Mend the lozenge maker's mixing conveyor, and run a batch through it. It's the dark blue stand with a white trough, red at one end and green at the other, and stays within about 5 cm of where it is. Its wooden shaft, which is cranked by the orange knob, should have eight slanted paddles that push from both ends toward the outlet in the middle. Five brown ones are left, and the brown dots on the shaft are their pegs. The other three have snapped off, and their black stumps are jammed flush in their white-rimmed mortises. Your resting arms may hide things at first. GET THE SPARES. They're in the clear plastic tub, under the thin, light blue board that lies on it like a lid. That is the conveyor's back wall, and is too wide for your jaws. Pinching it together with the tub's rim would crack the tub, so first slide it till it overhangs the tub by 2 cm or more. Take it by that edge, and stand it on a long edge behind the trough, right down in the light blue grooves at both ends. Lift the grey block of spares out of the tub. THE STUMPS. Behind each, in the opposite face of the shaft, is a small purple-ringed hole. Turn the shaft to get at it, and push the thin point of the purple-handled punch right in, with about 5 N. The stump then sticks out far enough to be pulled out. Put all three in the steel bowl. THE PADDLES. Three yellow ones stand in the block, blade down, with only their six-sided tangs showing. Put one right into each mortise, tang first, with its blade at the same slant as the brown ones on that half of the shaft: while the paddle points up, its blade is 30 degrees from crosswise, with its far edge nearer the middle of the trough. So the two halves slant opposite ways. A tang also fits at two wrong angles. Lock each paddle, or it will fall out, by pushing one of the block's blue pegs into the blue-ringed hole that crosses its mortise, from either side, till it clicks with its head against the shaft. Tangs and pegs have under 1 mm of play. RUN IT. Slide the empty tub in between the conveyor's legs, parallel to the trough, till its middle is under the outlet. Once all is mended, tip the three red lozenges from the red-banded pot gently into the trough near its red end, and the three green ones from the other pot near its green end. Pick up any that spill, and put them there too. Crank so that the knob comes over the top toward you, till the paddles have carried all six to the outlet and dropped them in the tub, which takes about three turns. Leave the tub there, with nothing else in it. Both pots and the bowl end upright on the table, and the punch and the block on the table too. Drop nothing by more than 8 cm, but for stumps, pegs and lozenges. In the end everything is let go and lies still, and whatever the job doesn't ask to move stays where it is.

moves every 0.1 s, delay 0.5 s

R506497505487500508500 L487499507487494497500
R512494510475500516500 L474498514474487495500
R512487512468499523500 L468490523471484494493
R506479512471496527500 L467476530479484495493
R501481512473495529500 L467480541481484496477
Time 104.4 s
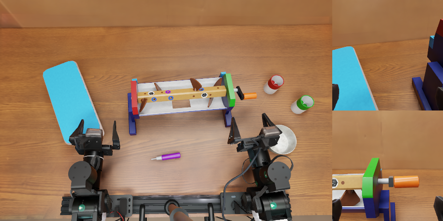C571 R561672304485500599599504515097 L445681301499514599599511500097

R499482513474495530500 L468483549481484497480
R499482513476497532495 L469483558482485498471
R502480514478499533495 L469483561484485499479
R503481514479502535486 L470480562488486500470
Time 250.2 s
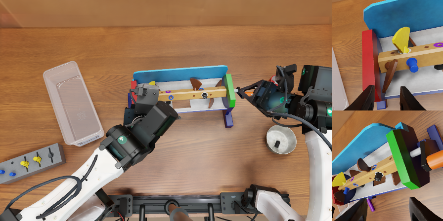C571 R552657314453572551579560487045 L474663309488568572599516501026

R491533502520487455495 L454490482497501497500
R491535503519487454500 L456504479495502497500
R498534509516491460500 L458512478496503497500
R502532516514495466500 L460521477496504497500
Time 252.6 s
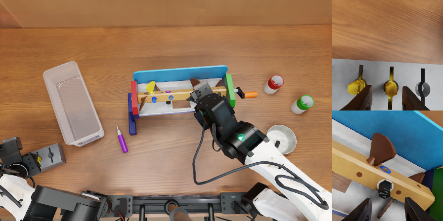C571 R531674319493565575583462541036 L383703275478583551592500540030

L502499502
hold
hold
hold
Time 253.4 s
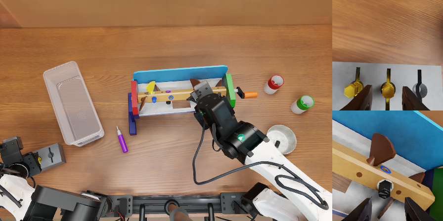C571 R531674319493565575583462541036 L384702275479583552593499538030

R498506504 L503513499
R498505504500499500495 L502512499499500498494
R498505504500499500495 L501511500500500499494
R498506504 L500512500
R497507504 L501512500
R497507504 L501512500
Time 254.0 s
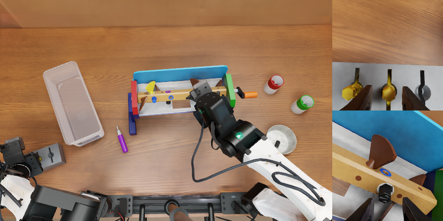C571 R531675320493565576583462540031 L384705275478582553593500538030

R497506503 L501509499
R497504501 L502507499
R497503500 L501504500
R497502500 L500503500
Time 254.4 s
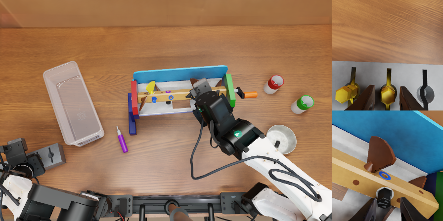C571 R530676322494565576584462539027 L384708275478582553593501538025

R497502500 L500503500
R497502500 L500503500
R498502499 L500502500
R498502499
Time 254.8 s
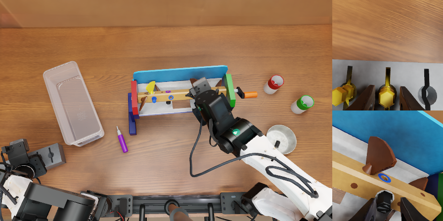C571 R530677323494565576584462539027 L384710275478582553593500538025

hold
hold
hold
hold
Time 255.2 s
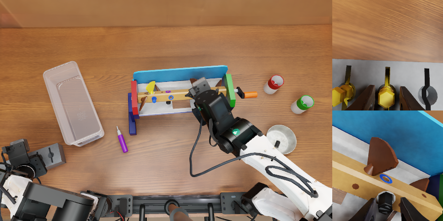C571 R530677323493565576584462540027 L385710275479582553593499538025

R500500500500501500481 L500500500500500500476
R500500500500501500481 L500500500500500500476
R500500500501501500493 L500500500500500500488
L500500500500500500488
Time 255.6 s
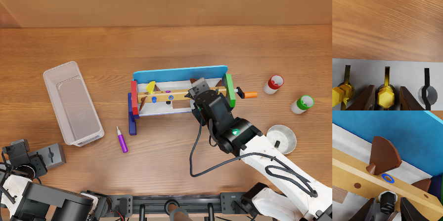C571 R530678323493565575583462541027 L385711275479582553593499538025

L500500500500500500488
hold
R502499500500501500504
hold
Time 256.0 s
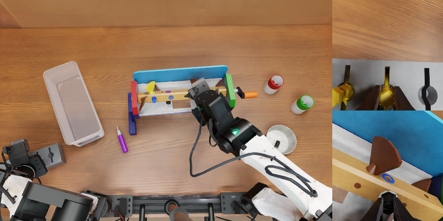C571 R530678323493565575583462541013 L385711275479582553593499538013

R499492499502500501500 L495485501500500502490
R497485497503499502500 L490471502501500505490
R496479496504499503500 L485459504502500508490
R495474495505499504500 L485453504502500508490
R494468495506499504500 L487452503502500508490
R494468495505499505500 L493462501501500504490
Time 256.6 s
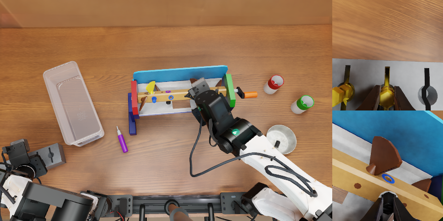C571 R530678323493565576583462541013 L385711275479582553593499538014

R494469495505499505500 L500472500500500501490
R496477497504500504500 L499481500
R497485499503500503500 L495483501501500503490
R498489500502500502500 L492482502501500505490
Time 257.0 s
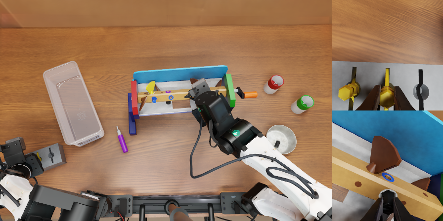C571 R530677322493565576583462540013 L385704275480583553593499537013

R499492500 L492482502501500505490
R500494500501500501500 L492483502501500505490
R501497499 L491483502501500505490
R501500499500500500500 L493486502501500505490
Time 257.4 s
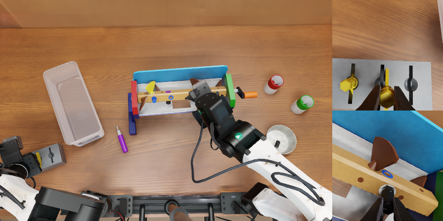C571 R530675320493565576583462540013 L387700275483584552593495537013

R502501499 L497493501
L499498500
hold
R500497500
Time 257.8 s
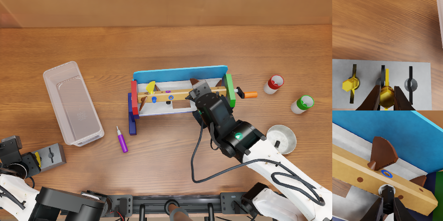C571 R530675320493565576583462540013 L385697275481583552593497537013

R500497500
R500497500
R500497500
R500497499
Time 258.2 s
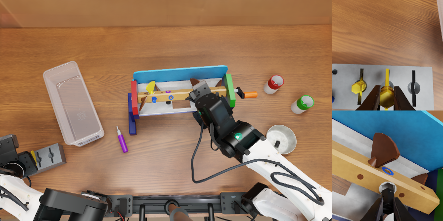C571 R530676320493565576583462540013 L385696275479582553593499537013

R499498499
R500497500
R500498500
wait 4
R497479489502500503500
R495458479504499505500
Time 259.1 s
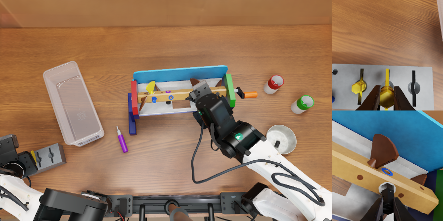C571 R530675320493565576583462540013 L384696275479582553593499537013

R507467471503505506500
R519482472502512507500
R544507471498524508500
R560521471496534510500
R568526471496540512500
R570523473497544514500
R570523477499545515500
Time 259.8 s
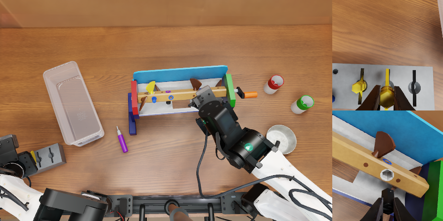C571 R532669312492565576584464540013 L384696275479583553593499537013

R569523480500545515500
R568524487500544514500
R566525491499542513500
R564530498498540514500
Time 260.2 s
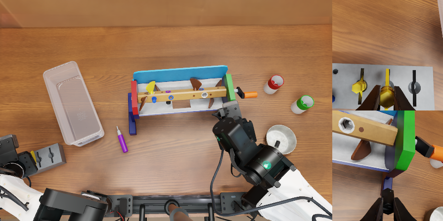C571 R554676299513570570596473509013 L384696275479583553593499537013

R563534502496538514500
R560529509497534514500
R557523514500532514500
R534539507499521511500
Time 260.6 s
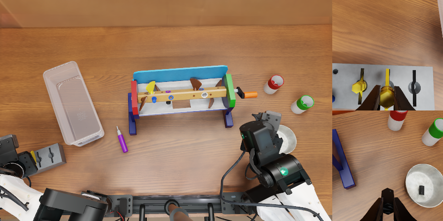C571 R576682295534572560592486464013 L384696275479583553593499537013

R514553501499511508500
R500546494497504507500
R496532489494502506500
R498510497498501503500
